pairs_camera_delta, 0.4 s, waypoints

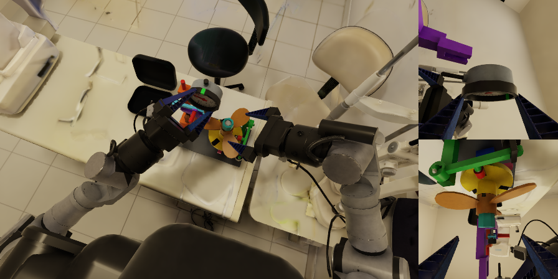R 91 -31 624, -66 -20 72, -53 81 -26, 102. L -18 -88 503, 76 -65 -8, -45 -44 -78, 82. Camera 786, 0 -33 -94

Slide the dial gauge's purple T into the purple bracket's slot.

R: rotation rx=-0.1 ry=+0.0 rz=+0.1 grip=+1 | L: position x=+5 y=-9 z=+18 rotation rx=+0.3 ry=+0.0 rz=+0.0 grip=-41
